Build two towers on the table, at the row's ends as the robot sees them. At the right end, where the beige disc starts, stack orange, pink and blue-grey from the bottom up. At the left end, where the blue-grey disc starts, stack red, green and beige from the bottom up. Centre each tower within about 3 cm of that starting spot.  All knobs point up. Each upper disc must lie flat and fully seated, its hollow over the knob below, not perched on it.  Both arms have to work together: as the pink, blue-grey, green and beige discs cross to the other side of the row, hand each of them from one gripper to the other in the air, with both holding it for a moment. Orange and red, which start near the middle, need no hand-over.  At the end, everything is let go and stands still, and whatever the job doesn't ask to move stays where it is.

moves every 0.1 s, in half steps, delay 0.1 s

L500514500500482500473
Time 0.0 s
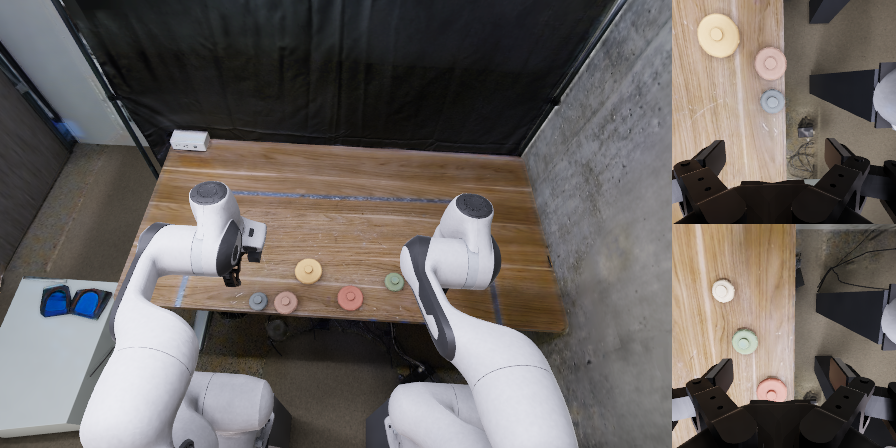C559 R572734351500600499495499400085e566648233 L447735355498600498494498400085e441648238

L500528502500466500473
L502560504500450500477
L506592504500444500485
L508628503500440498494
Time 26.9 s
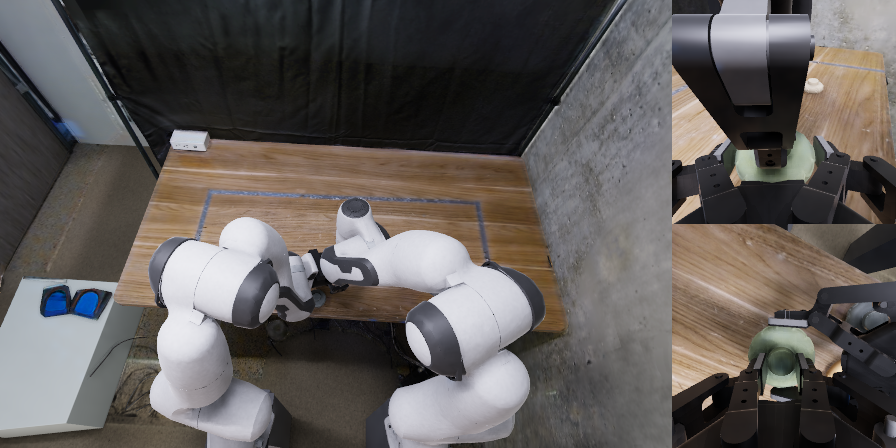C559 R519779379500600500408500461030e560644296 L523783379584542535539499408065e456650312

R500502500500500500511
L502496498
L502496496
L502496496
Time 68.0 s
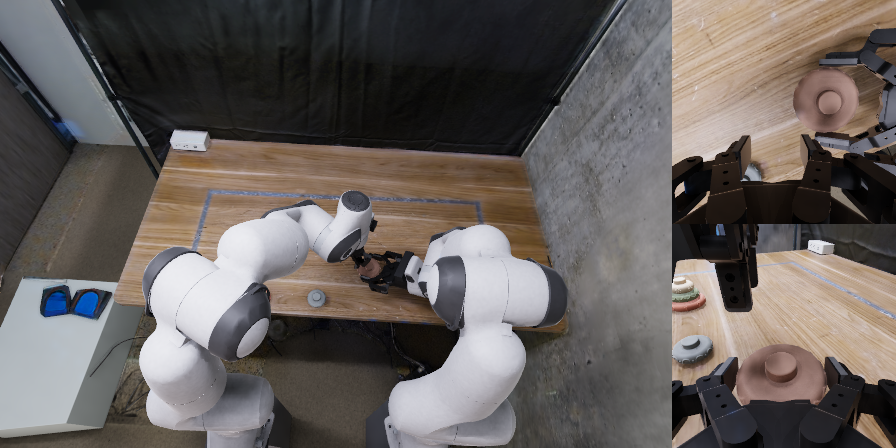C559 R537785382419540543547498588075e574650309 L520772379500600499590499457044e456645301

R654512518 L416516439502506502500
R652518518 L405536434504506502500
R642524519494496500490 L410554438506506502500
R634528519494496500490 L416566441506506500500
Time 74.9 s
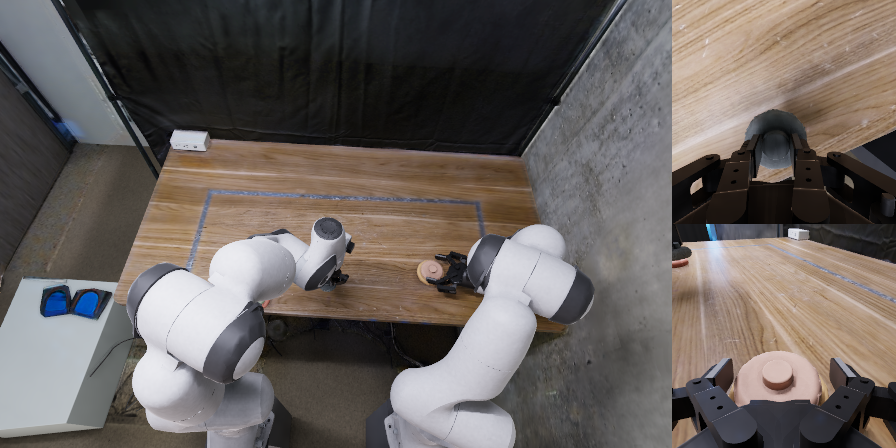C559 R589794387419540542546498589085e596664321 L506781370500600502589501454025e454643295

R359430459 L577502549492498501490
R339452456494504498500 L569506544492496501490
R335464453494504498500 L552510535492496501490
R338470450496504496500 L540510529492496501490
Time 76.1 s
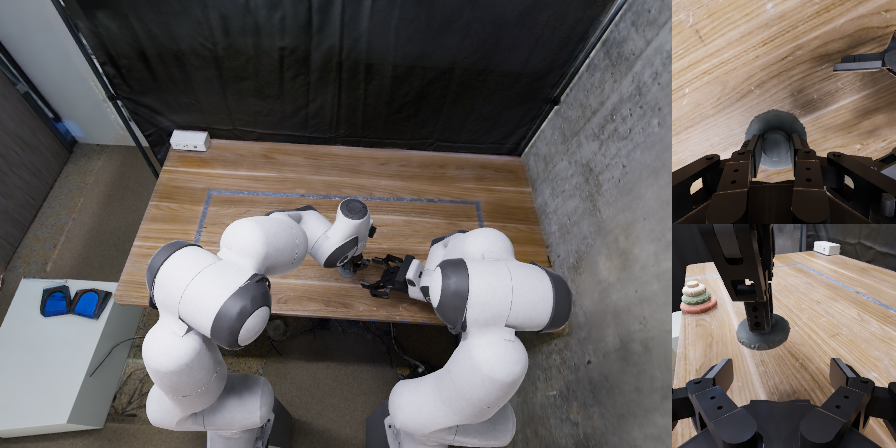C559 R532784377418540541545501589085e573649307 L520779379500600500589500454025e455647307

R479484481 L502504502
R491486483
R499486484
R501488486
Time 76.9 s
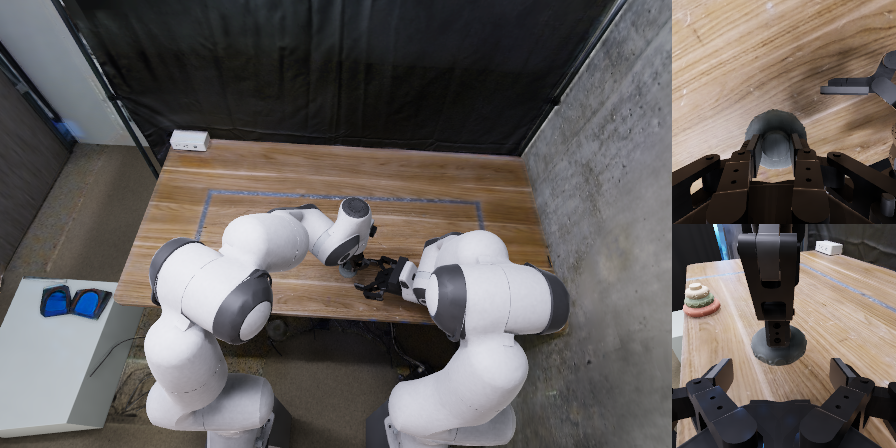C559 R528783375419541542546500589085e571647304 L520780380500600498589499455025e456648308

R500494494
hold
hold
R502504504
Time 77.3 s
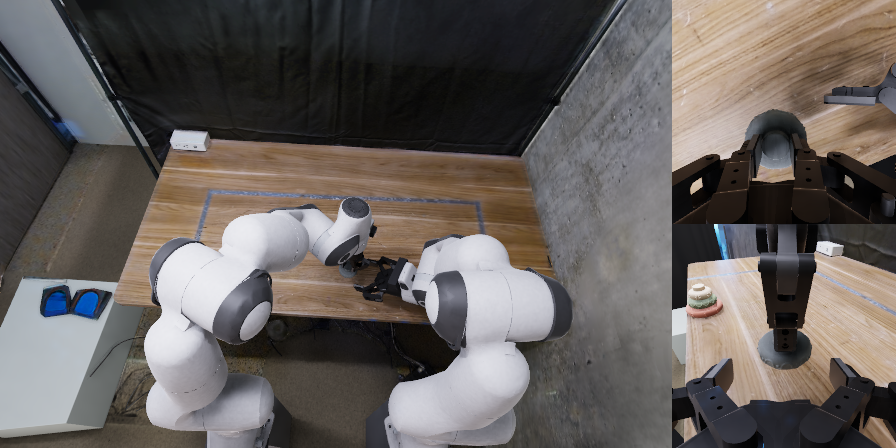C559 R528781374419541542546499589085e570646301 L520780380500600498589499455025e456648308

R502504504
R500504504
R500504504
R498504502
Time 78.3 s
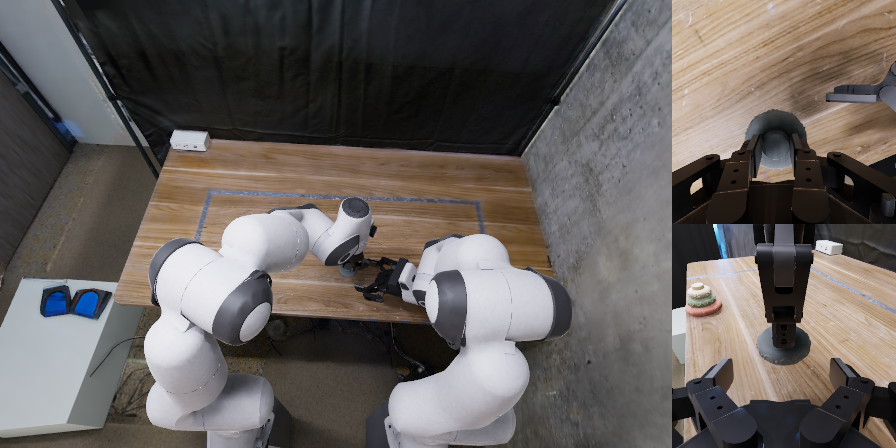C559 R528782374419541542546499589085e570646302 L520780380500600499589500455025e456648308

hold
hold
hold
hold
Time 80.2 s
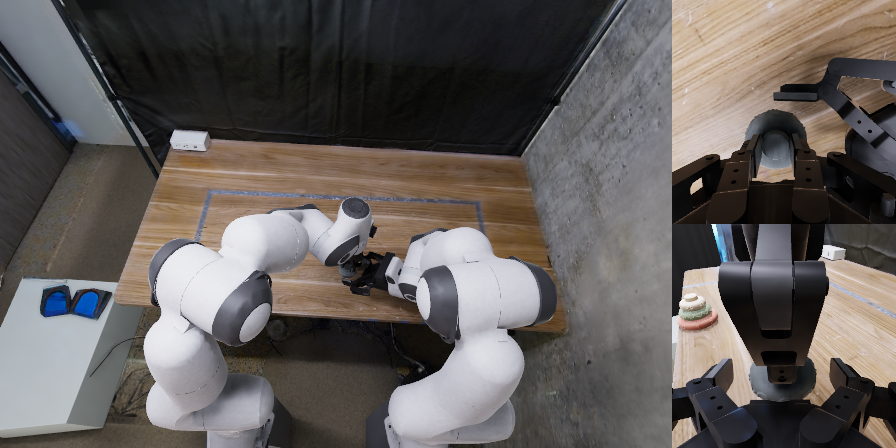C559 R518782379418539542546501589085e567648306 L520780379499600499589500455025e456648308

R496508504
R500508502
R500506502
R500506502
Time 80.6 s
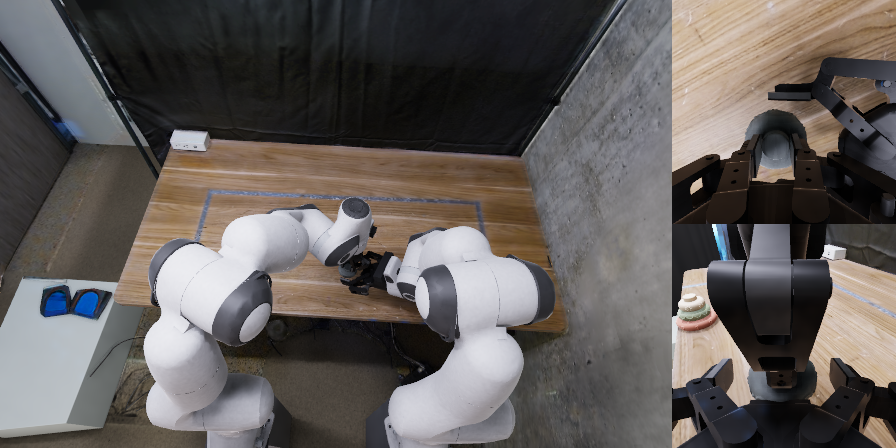C559 R518783380418540542546501589085e567649307 L520780379499600499589500455025e456648308

R500504500
R500502500502502498460
R502500500502502500460
R504500500502500500460
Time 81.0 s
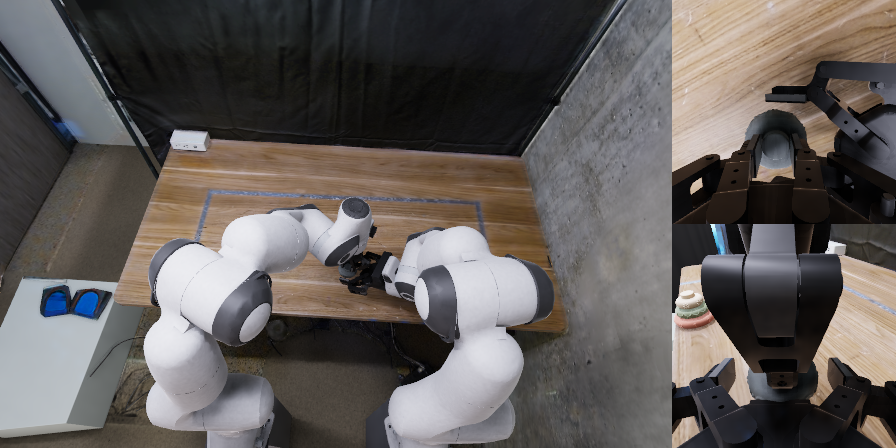C559 R517783380419541542546501589077e567649307 L520780379499600499589500455025e456648308

R504500500502500500460
R504500500502500500460
R502500498502500500460
R502500498502500500460
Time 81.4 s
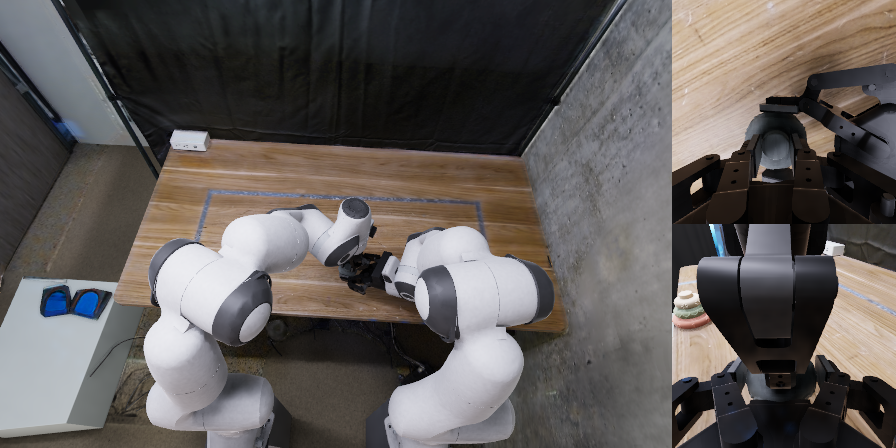C559 R517783380419541542547500588059e567649307 L520780379500600499589500455025e456648308

R502500498502500500460
hold
hold
hold
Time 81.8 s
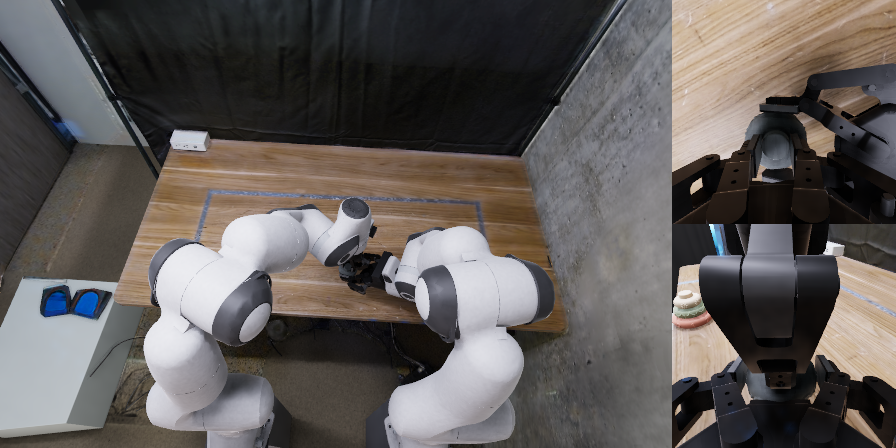C559 R517783380419541543547500588059e567649307 L520780379500600499589500455025e456648308

hold
hold
hold
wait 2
L500500500500500500519
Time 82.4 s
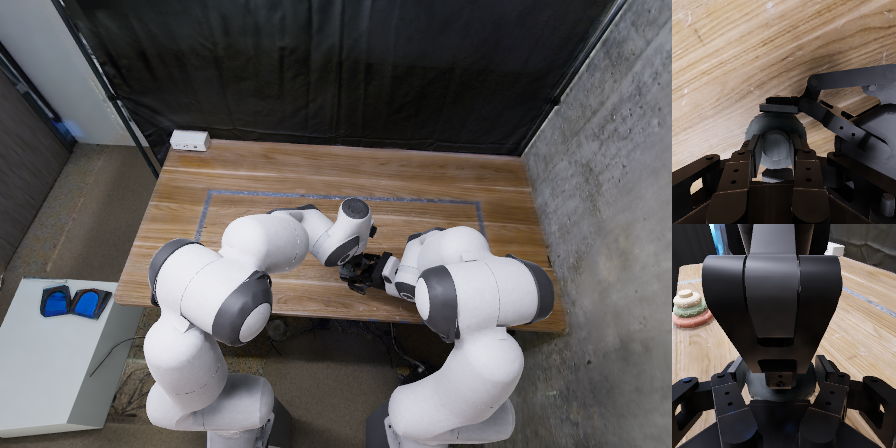C559 R517783380419541543547499588059e567649307 L520780379500600499589500454025e456648308

L500500502500500500519
L500500502500498500519
L500500500500500500511
R496496504
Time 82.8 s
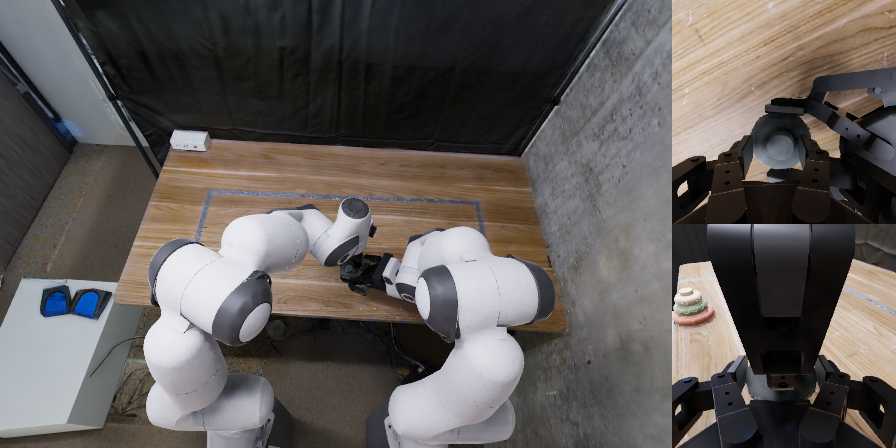C559 R518784379420541543547499588059e567649307 L520780379500600499589500455042e456648308

R494496504
R494496504
R494496504
R496496504
R496496504
R496498502
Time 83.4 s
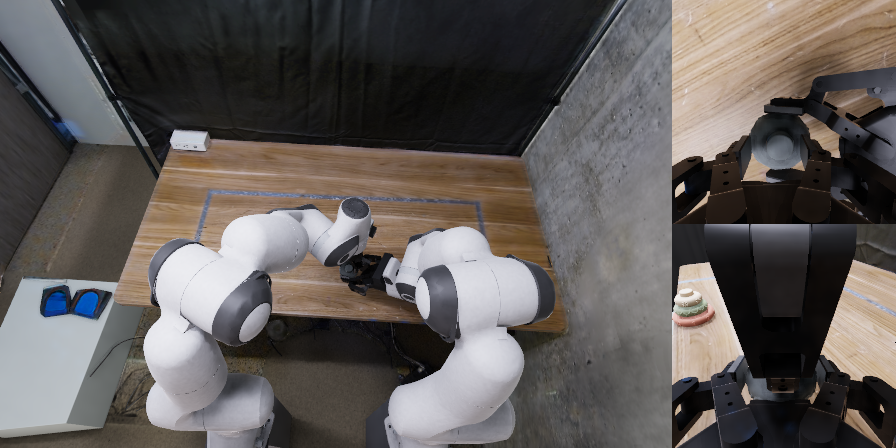C559 R518784379419541543547499588059e567649307 L520780379500600499589500455044e456648308

hold
L502490500
L502478500
L494454500
L486432501
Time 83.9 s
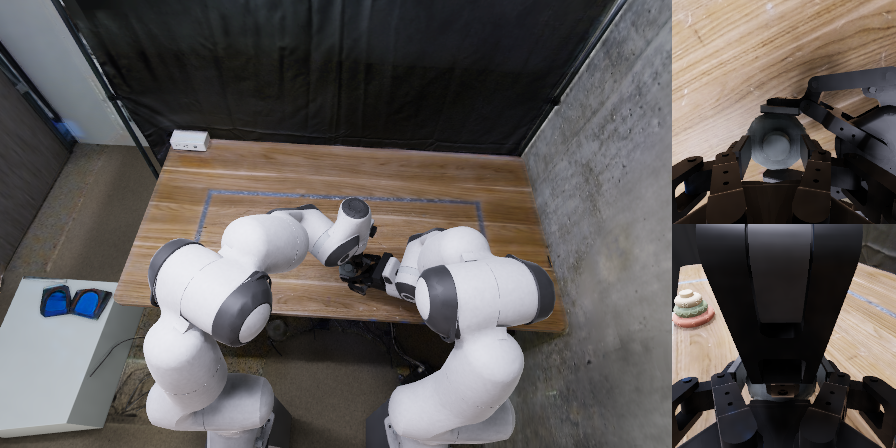C559 R517783380419541543546499589059e567649307 L521779379500600499589499454044e456647307

R516500503 L462426502
R530500504 L442428502
R565498506 L432444500
R593498508 L429458495
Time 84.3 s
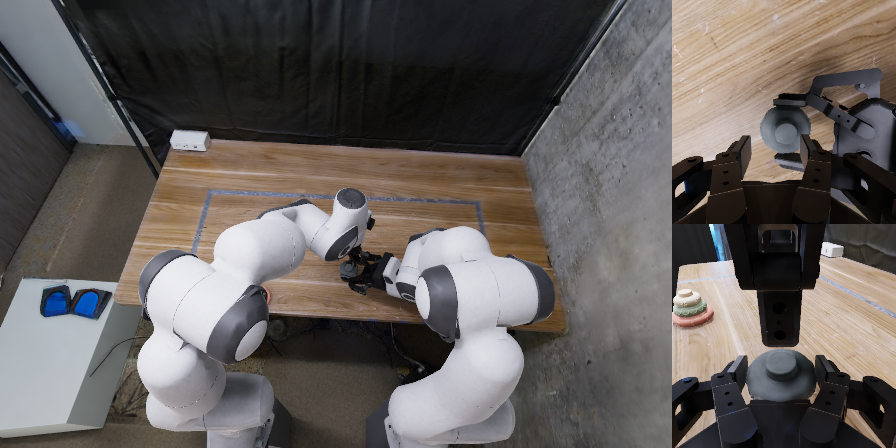C559 R519783380419541543547499588059e568649307 L517770381501600499589499454044e455644300

R629496512 L441474490
R651494512 L451482487
R661496513 L467490488
R663498511 L477494489
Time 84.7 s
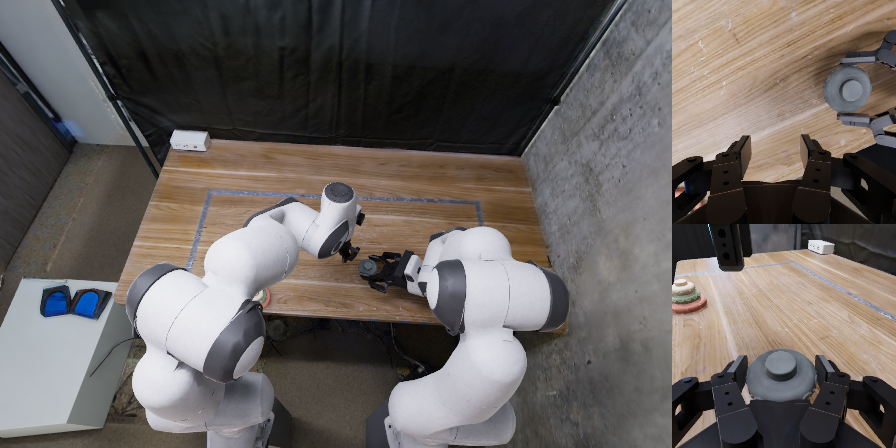C559 R537783382420541543547498588059e573649307 L510765381501600500589499454044e454643294

R659500512 L483496491
R655504512 L488498493
R645504513 L488498493
R637506511496496502490 L490498495
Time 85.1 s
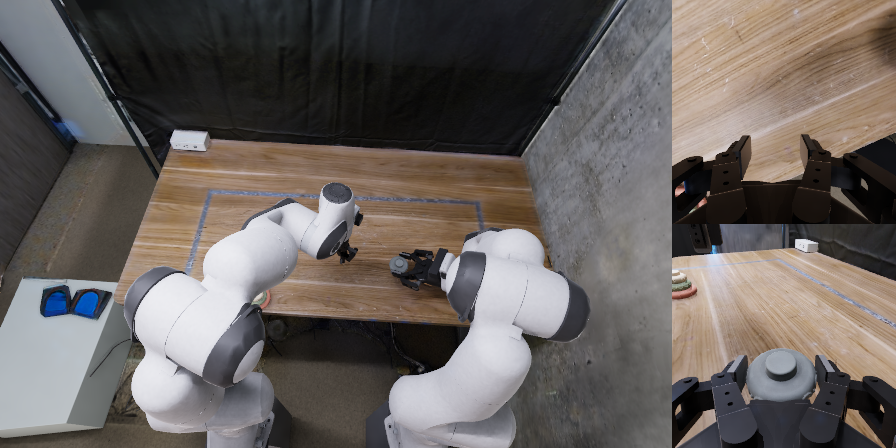C559 R561782384420541545548497588059e581650308 L509765380500600499589500454044e454642292

R623508510496496502490 L492498497
R613510509496496502490 L496498498
R597518506496496502490
R586526504496496504490
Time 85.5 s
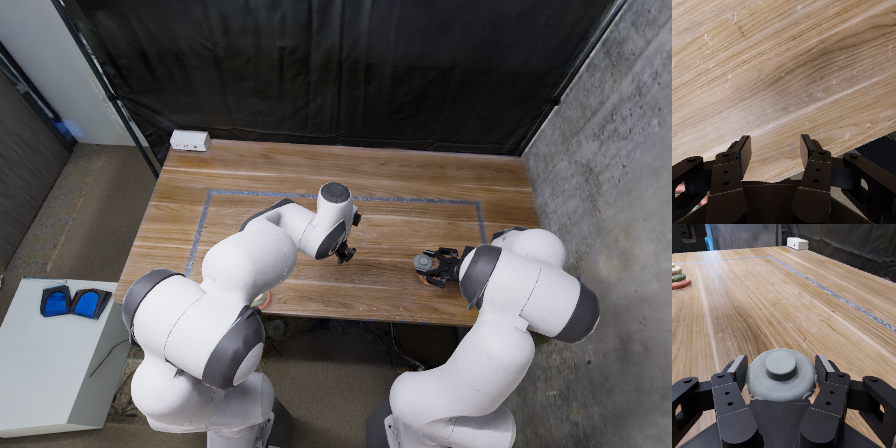C559 R580781386420541545548497588059e588653310 L508765380500600499589500455044e454642291

R560538502494496504490
R540550499494496504490
R520550497496496502490
R510544495496496502490
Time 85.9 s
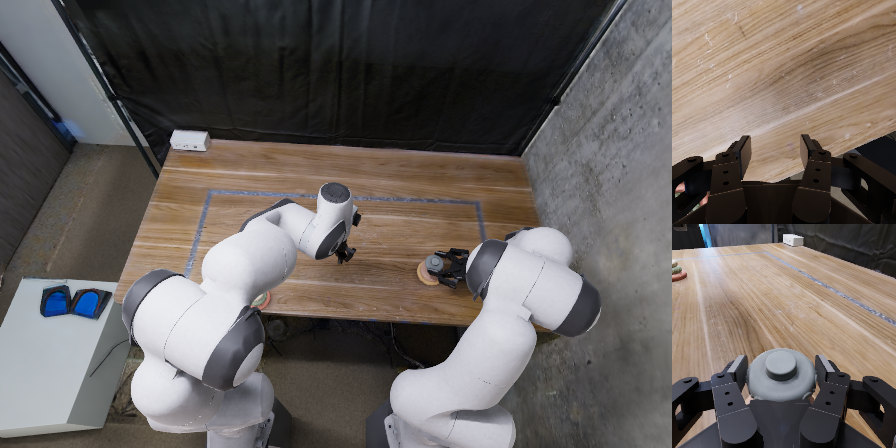C559 R589786387420541544548499588059e592658315 L508765380500600499589500455044e454642291

R506528496
R506514498
R506506498
R506502498
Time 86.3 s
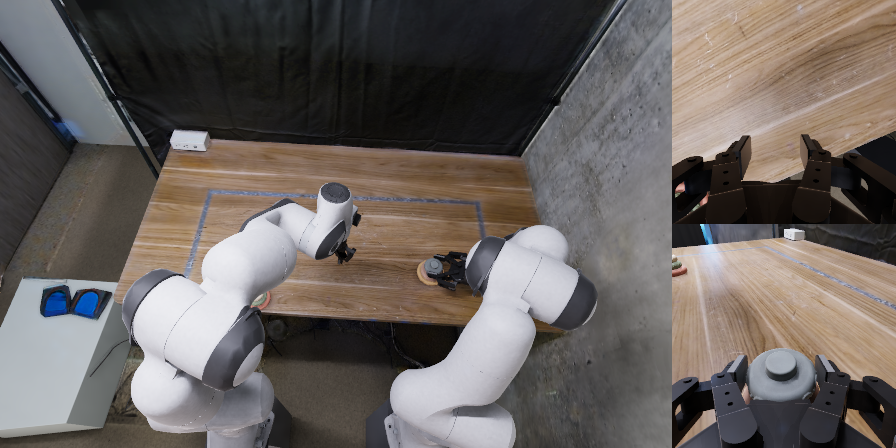C559 R589790386420541543548501588059e594661318 L508765380500600499589500455044e454642291

R504500496
R504502494
R502502494
R502502496
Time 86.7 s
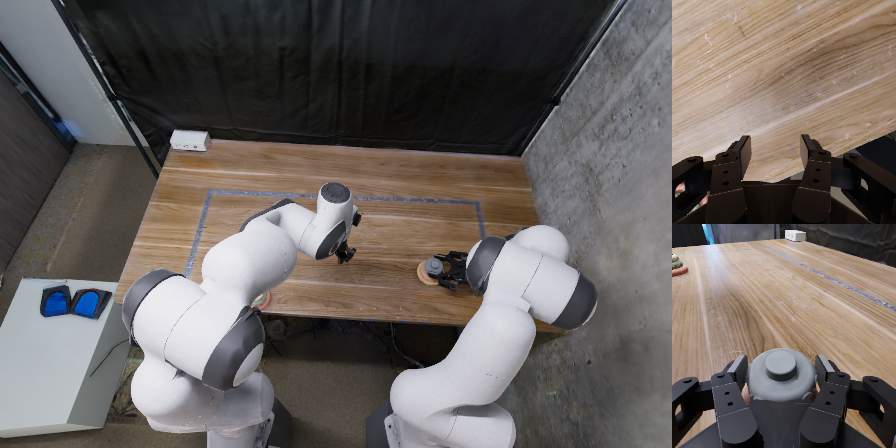C559 R590790386419541543547500588059e594661318 L508765380500600499589500454044e454642291

hold
hold
hold
hold
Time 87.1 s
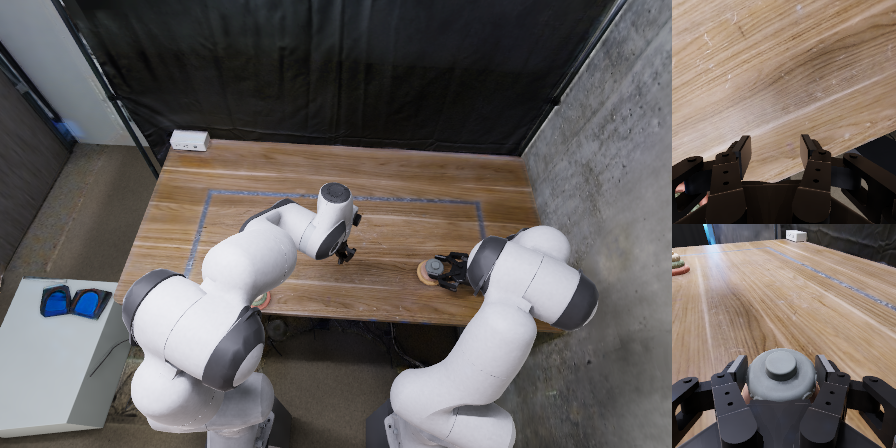C559 R590790386419541543547500588059e595661318 L508765380500600499589500454044e454642291

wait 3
R500504500
R500510502
R502516502
R502520502
R502522504
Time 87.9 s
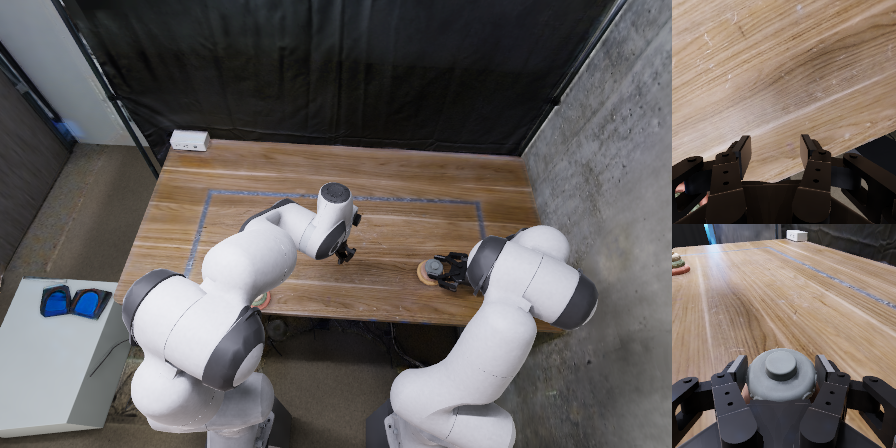C559 R590791386419541542546500589059e595662319 L508765380500600499589500454044e454642291

R502522504
R502516506
R502510506
R502506506
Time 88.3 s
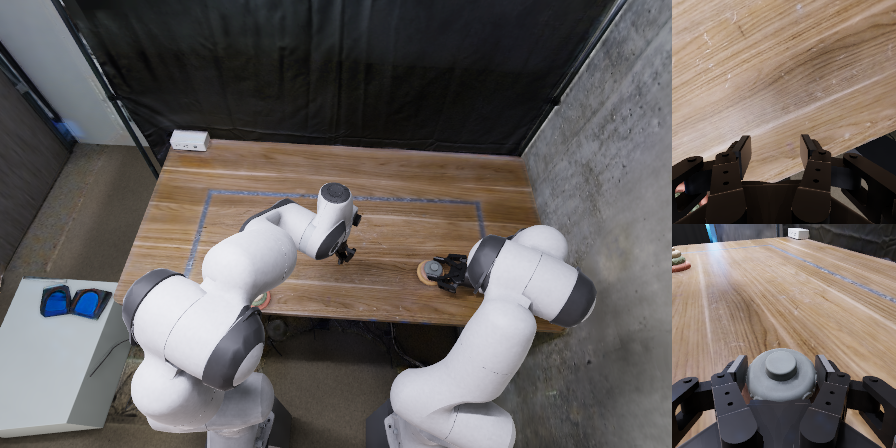C559 R590793386419541542546501589059e596663320 L508765380500600499589500454044e454642291

R502508506
R502508506
R502508506
R502508506
R502506506
R500504500502502498522
R498504496502502498522
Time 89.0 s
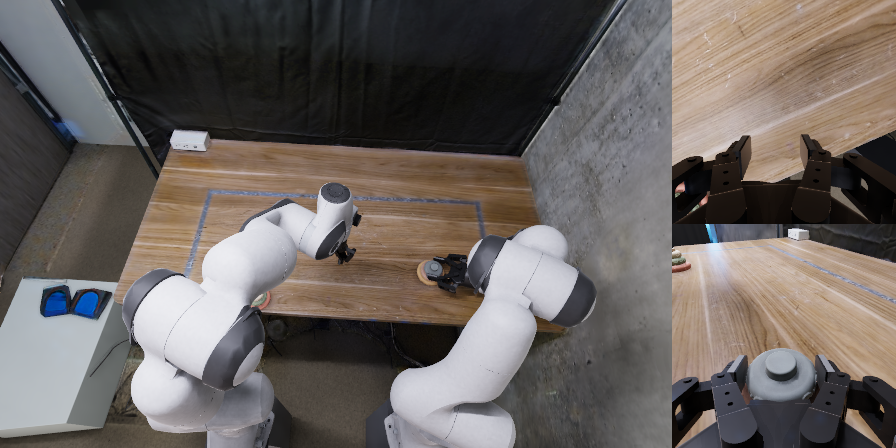C559 R590794386419540542546500589059e596663320 L508765380500600499589500454044e454642291

R498502496502502498522
R500498496500502500515
R500484496500502500506
R500470496
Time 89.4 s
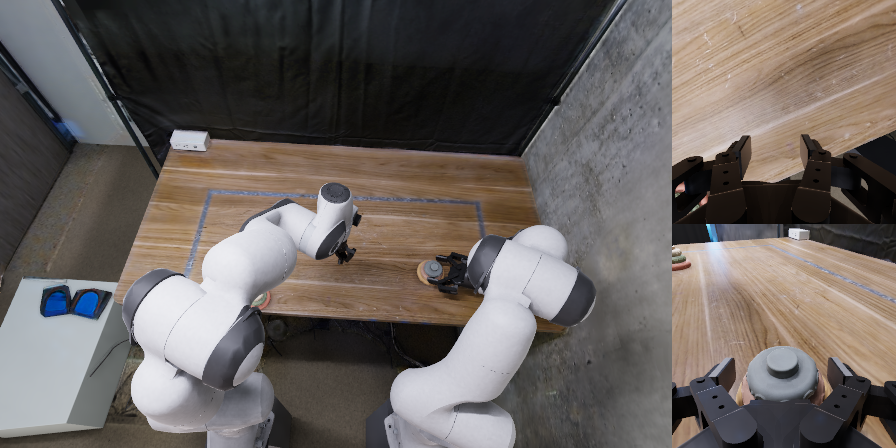C559 R590794385419540542546500589081e596664321 L508765380500600499589500454044e454642291

R521458487
R540444475
R562442460
R575444449
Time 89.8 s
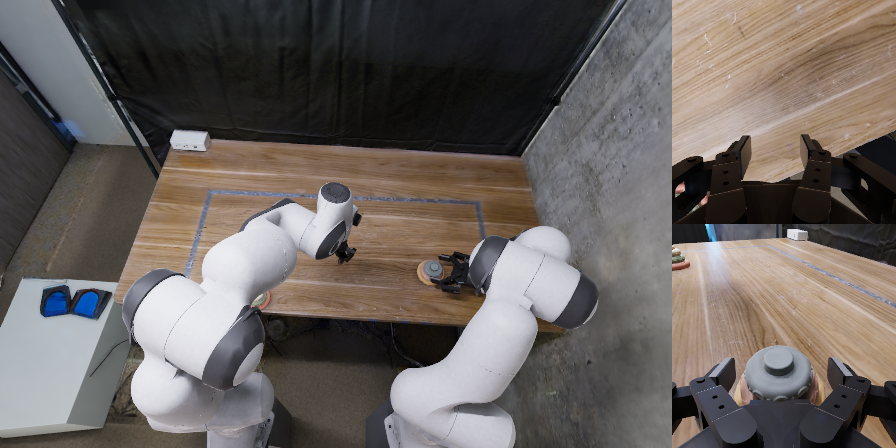C559 R593792385419540543546498589081e597663319 L508765380500600499589500454044e454642291

R571452449
R559460454
R540468465494500502500e495488486
R524472472494498502500e489490493
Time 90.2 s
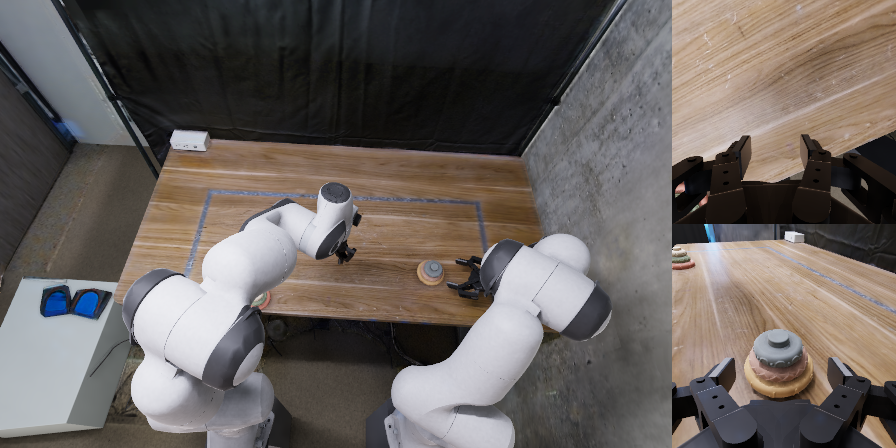C559 R605788379420540544547497588081e600661315 L508765380500600499589500454044e454642291

R509476481494498502500
R497480488494496502500
R491484491494496502500
R491484491494496502500
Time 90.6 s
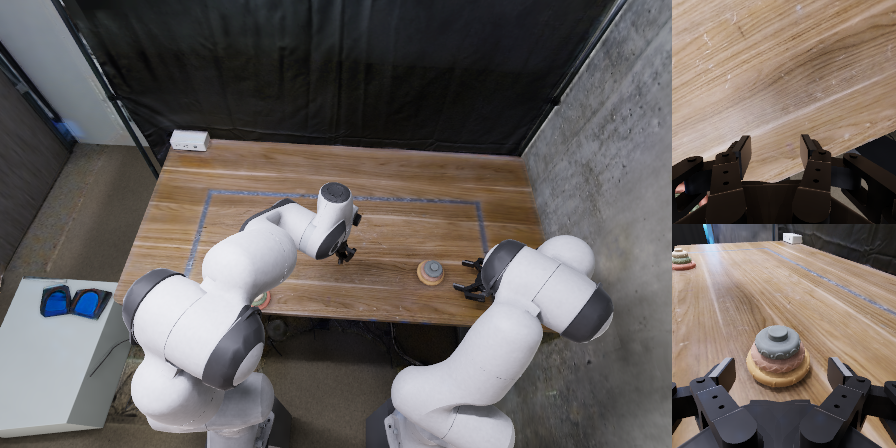C559 R608787377420540545548497588081e600661315 L508765380500600499589500454044e454642291

R491486489494496502500
R493486488494498502500
R495486492494498502500
R496488494
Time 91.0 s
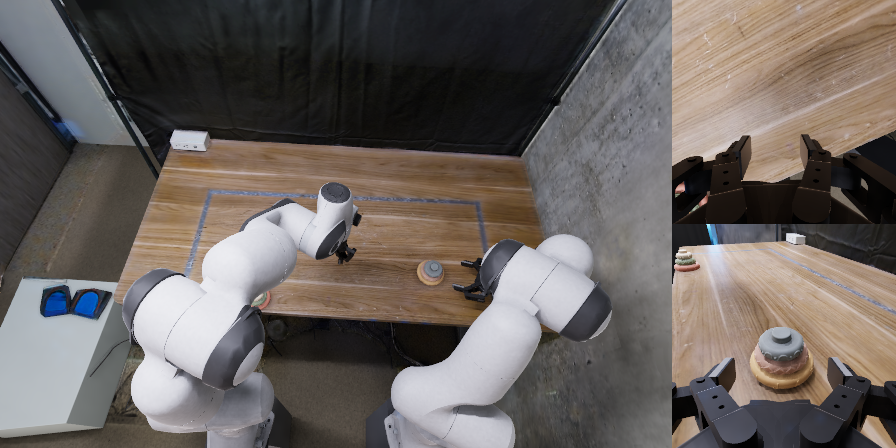C559 R607786377419540543546498589081e600661315 L508765380500600499589500454044e454642291

R498490498
R498492500
R498494498
hold
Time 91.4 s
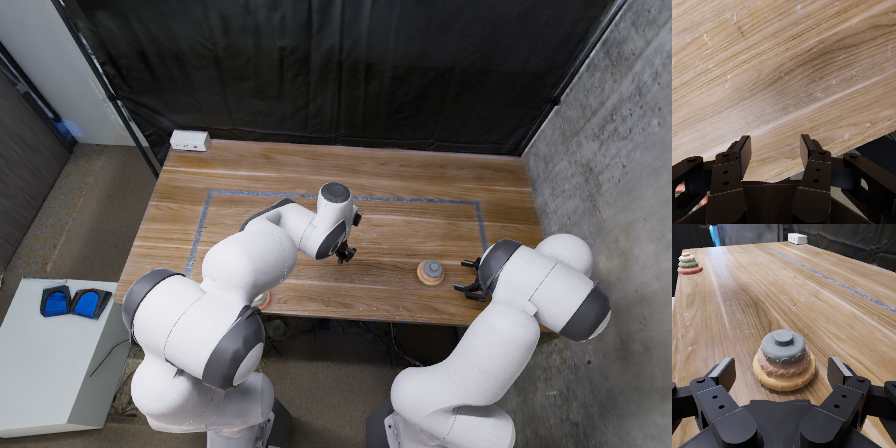C559 R607785377419540542546500589081e599661315 L508765380500600499589500454044e454642291

hold
hold
hold
hold
hold
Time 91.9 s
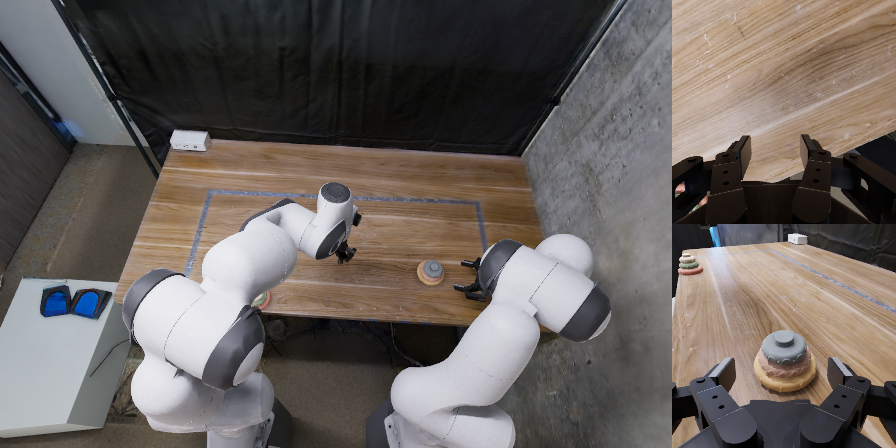C559 R607785376419540542546500589081e599660315 L508765380500600499589500454044e454642291

hold
hold
hold
hold
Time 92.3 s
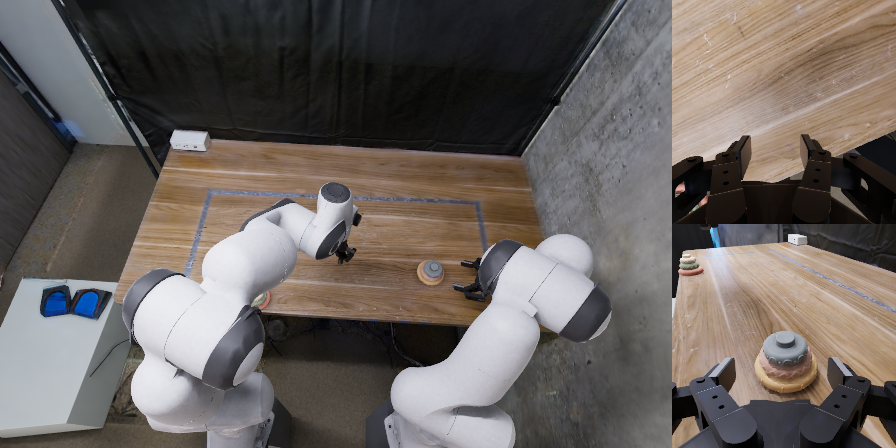C559 R606784376419540542546500589081e599660315 L508765380500600499589500454044e454642291

hold
hold
hold
hold
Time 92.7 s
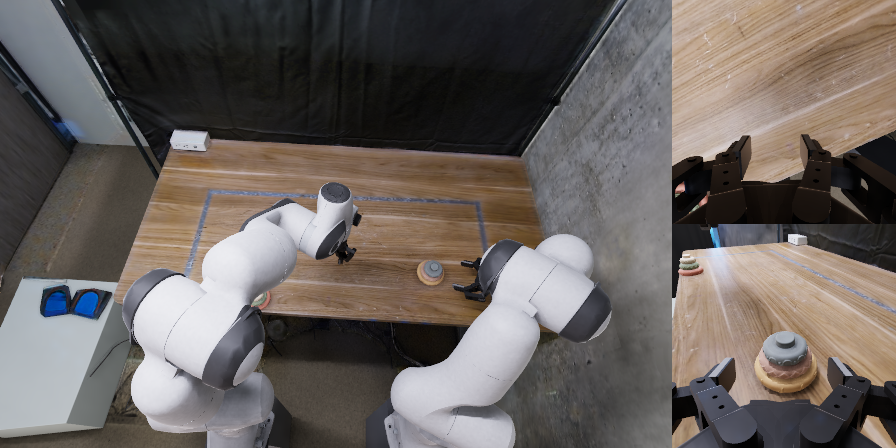C559 R606784376419540542546500589081e599660315 L508765380500600499589500454044e454642291

hold
hold
hold
hold
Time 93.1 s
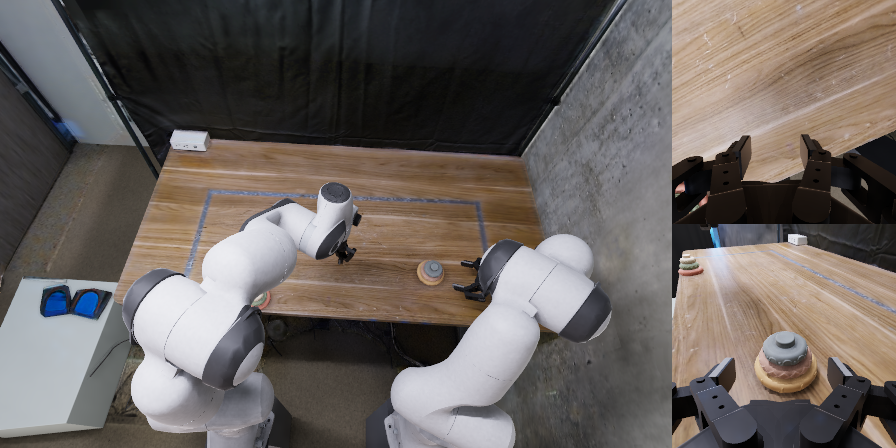C559 R606784376419540542546500589081e599660315 L508765380500600499589500454044e454642291

done
